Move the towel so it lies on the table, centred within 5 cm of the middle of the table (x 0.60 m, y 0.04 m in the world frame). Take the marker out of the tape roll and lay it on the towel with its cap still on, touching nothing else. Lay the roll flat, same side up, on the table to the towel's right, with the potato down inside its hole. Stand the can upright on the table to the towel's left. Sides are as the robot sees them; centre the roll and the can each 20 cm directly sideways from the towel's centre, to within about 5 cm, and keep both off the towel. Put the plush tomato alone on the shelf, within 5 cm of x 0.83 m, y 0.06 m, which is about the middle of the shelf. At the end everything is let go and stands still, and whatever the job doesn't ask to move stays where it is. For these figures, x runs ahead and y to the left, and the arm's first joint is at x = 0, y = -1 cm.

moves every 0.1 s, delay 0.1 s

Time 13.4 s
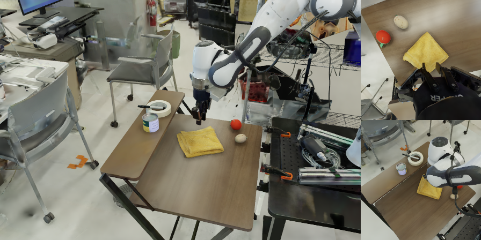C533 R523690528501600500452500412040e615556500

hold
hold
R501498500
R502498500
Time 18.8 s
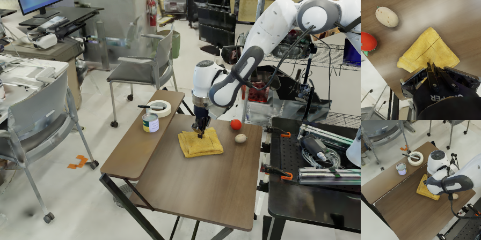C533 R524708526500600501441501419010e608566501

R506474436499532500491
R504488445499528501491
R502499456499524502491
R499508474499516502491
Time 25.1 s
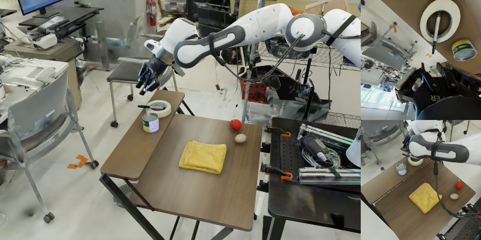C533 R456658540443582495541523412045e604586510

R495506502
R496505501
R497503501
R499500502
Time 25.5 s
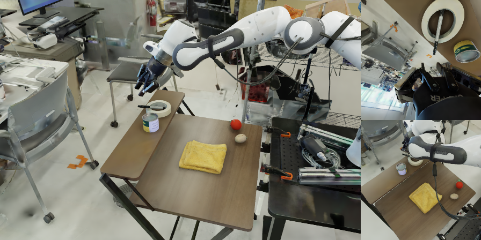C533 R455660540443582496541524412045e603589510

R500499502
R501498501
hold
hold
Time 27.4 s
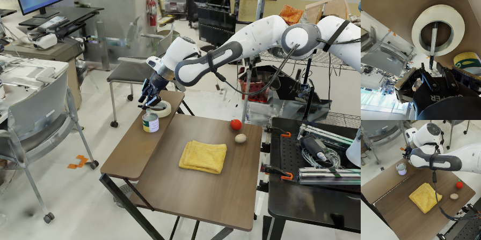C533 R458676539444583497538522410045e603594510

R499505500
R499504500
R499504500500500503460
R499504501500500502460
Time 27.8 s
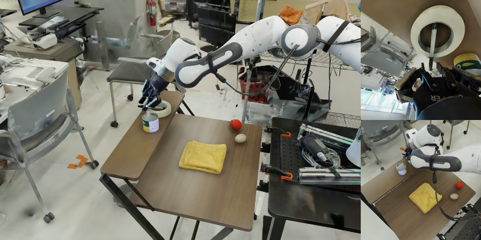C533 R458677539444583497538522410044e603594510

R499503501500500502460
R499503501500500502468
R499503501500500502478
R499503501500500502487
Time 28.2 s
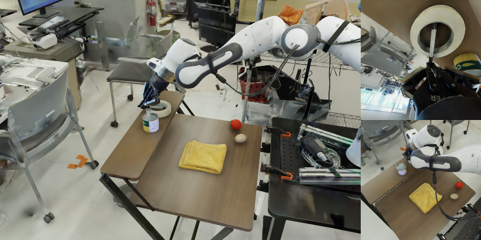C533 R458678539444583497538522410013e603594510

R500503501500500501488
R500503500500500501488
R500492500
R501482500
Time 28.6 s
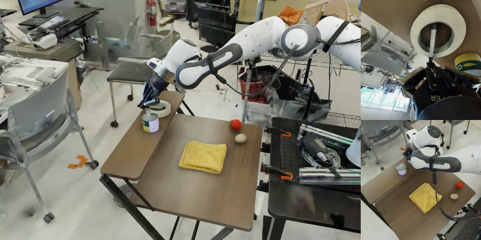C533 R458677539442582497537523410012e603594511

R502460499499501499490
R503439497498501498490
R510419490497503495490
R519409482495504492490
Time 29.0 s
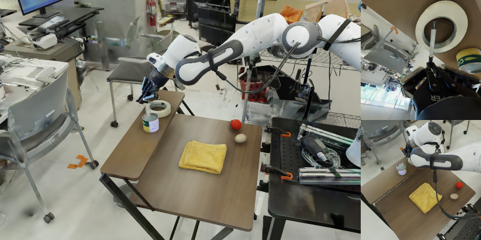C533 R456669541441581499535525410012e604590510

R533419472494505490490
R544433465494505490490
R556462458494505489490
R564485455494506488490
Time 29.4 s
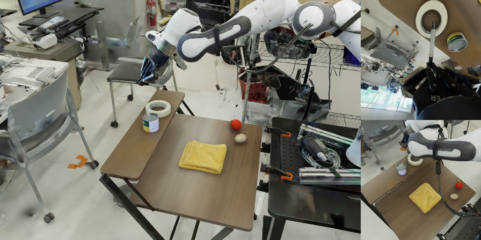C533 R460646535444583499532520408012e608573508

R572510451494507487490
R576525450495508488490
R575540453495510488490
R574549456496511489490
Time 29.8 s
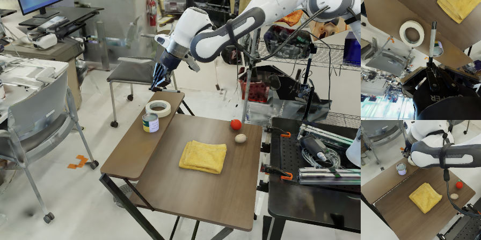C533 R475650522453588497529512405012e615559505

R568555462496511489490
R561558465497511490490
R554560469497510490490
R548562473498510491490
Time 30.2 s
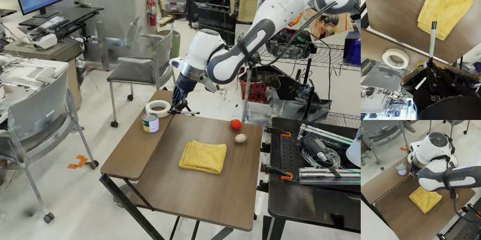C533 R494671511463593496520504402012e617554501

R540563477498509492490
R533565481499508494490
R524561485499506495490
R518556489500505496490
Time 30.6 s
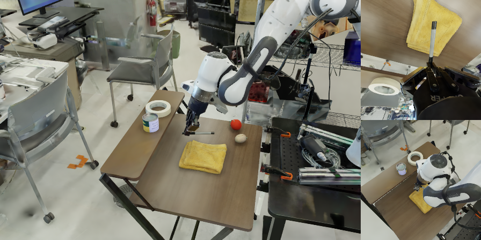C533 R508692505471596497512500401012e613557498

R510544492500503498490
R505534494
R501522496
R499515497
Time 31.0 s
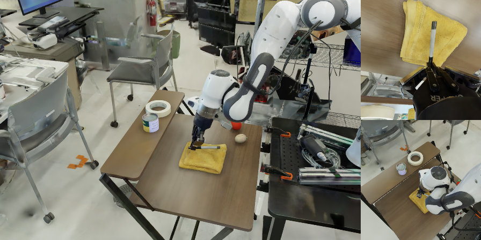C533 R514707503474596497509499400012e608564498

R497509497
R495505497
R494501496
R493499496
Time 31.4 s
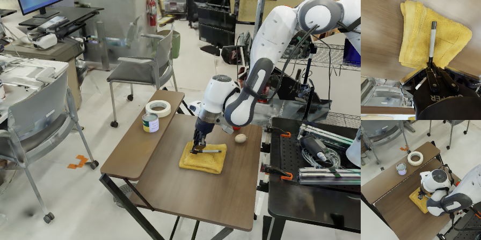C533 R515711503474596497508499400012e607566498

R493498497
R493497497
R493497497
R493497497
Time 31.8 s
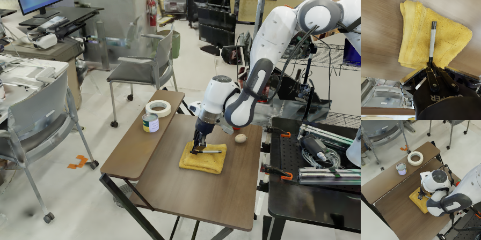C533 R515712503474596497508499400012e607566498

R493497497
R494498499
R497499500
hold
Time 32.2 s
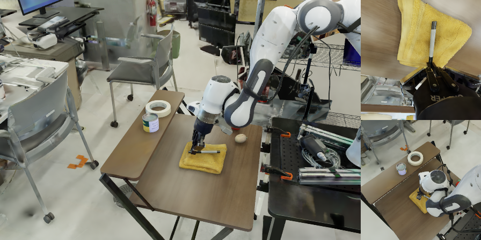C533 R514711502473596497509500400012e606566497

R501501501
R501501501
hold
hold
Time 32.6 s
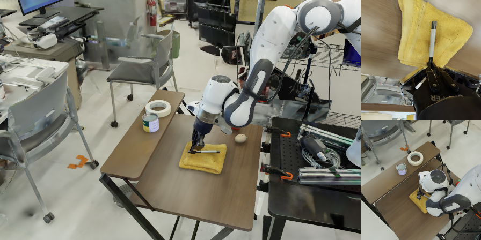C533 R513711502473596498508500400012e606566497

hold
hold
hold
hold
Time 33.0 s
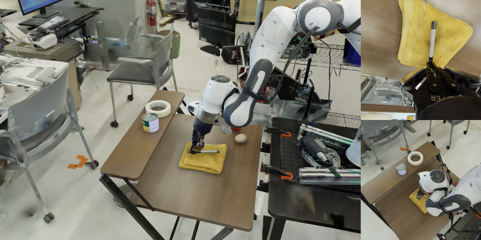C533 R513711503473596498508500400012e606567497

hold
hold
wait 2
R500500499500500500518
R500500499500500500518
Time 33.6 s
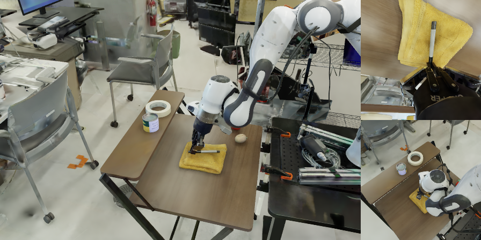C533 R513711503473596498508500400012e606567497

R500500499500500500518
R500500499500500500510
R500490499
R500479499
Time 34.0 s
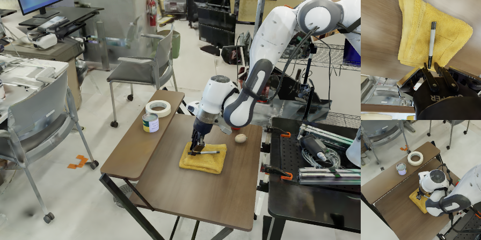C533 R513711503473596498508500400030e606566497

R498459504500502500500
R497441509500504500500
R491429524500507500516
R486424536500510500516
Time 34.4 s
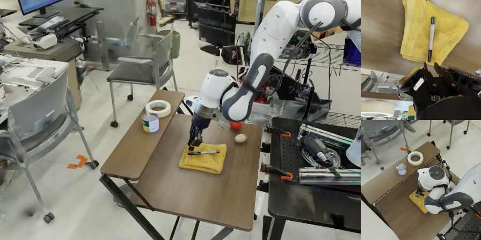C533 R510702504473596499507501400031e609562497

R479430549500513501514
R473438555499514501500
R467450559498515502500
R462459562498516502500
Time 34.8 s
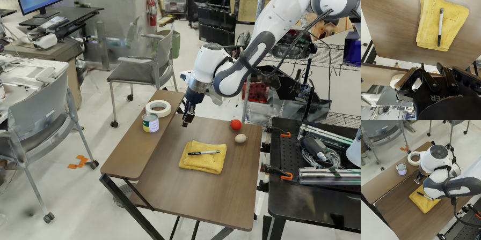C533 R503681519472596504495503400046e615555498

R459467564498516503500
R454474564498515503500
R453483560498513503500
R453489558497512504500
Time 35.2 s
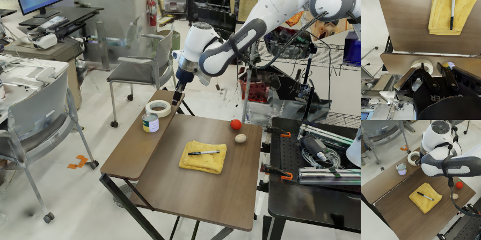C533 R493668539471595509480503402046e614558501

R456496550497510504500
R459500544497508503500
R465504534498505503500
R468506526498504503500
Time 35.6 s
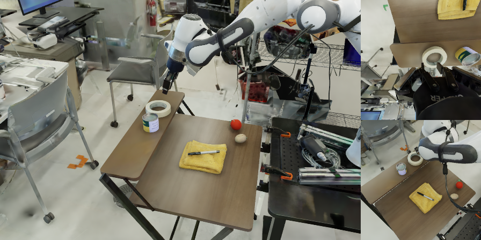C533 R484665554471595512471502404046e609569505

R474509518498503503500
R479510512498502502500
R484508507498501502500
R488505502
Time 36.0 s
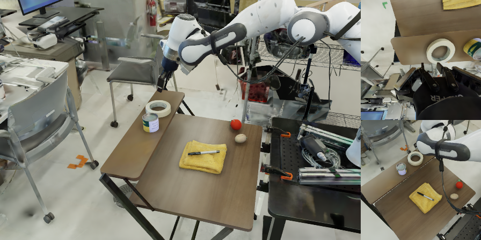C533 R478667560470595512468502405046e605578507

R490502499
R493501498
R494500497
R495501497
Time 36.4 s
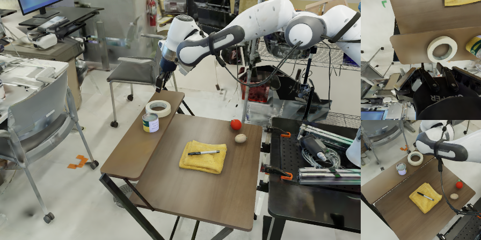C533 R476667561469594512467502405046e604581507

R497501498
R498502499
hold
hold
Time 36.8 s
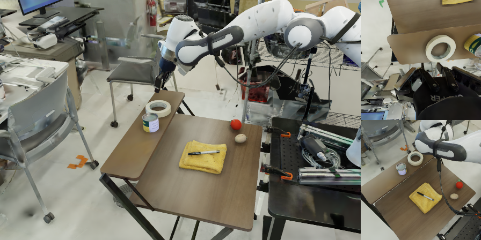C533 R475668560469594511467500406046e603582507

hold
hold
hold
hold
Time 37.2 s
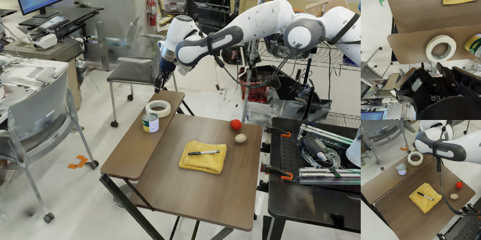C533 R475668560469594511468500405046e603583507

hold
R502509499
R503518499
R505530498
R507539497
R506538497
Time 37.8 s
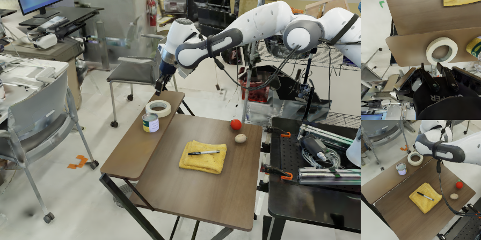C533 R476673560470595510468500405046e603584507

R505533498
R504524498
R503516498
R502509499
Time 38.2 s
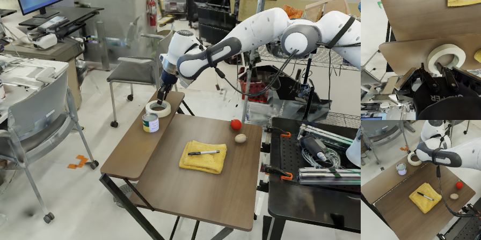C533 R478683559470595510468500405046e602588507

R501505499
R501503499
R501503499
R501503499501500502460
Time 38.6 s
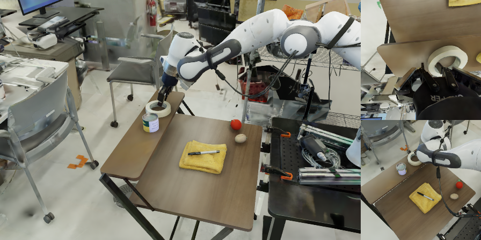C533 R478685559470595510468500405046e602589507

R501503499501500502460
R501502499501500502460
R501501499501500502467
R501501499501500501477
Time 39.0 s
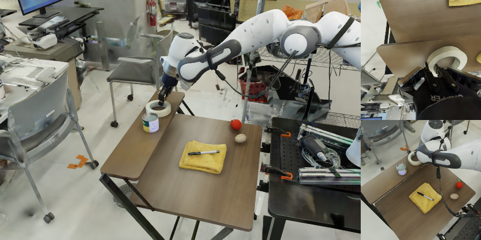C533 R478685559470595510468500405022e602589507

R502502499500500501478
R503501498500500500478
R503501498500500500478
R503491498
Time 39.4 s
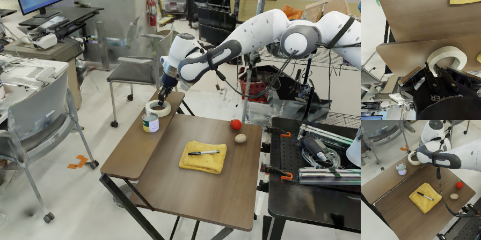C533 R478685559468594511468500405022e602588507

R503480498
R510462501
R516444503
R534439508
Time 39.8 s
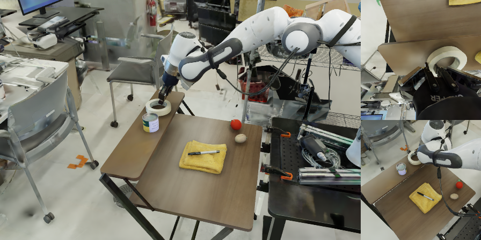C533 R478682559468594511468500405022e603584507

R550441509
R566457509
R575471507
R583492503
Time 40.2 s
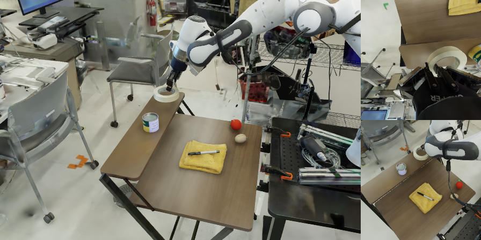C533 R490668565468594513467501406022e611569508

R586505500
R584522495
R579532492
R568544488
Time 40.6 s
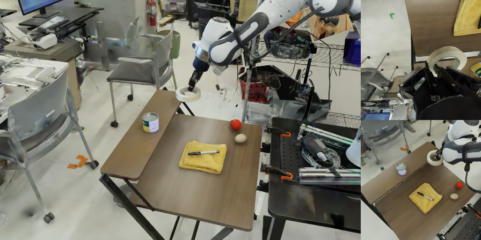C533 R515673570470595512466501406022e621556511

R558551486
R544557485
R533561485
R519559487499499503490
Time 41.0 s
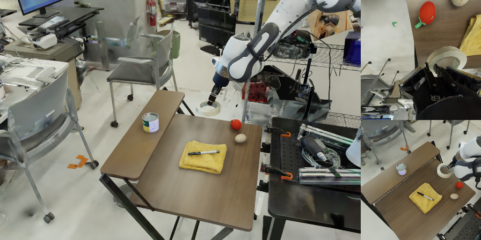C533 R537692567471595512466501406022e626555514

R508556489499499503490
R498546492499499503490
R492536495500498503490
R488524498500498503490
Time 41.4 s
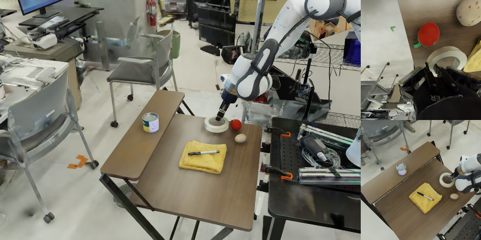C533 R546710563471595511466501406022e623562519

R485516501
R484510504
R483506505
R482502507
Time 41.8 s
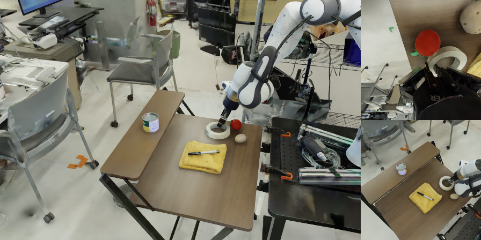C533 R548716561471595511467500406022e622567521

R481500507
R481500507
R481500507
R481500507
R481500507
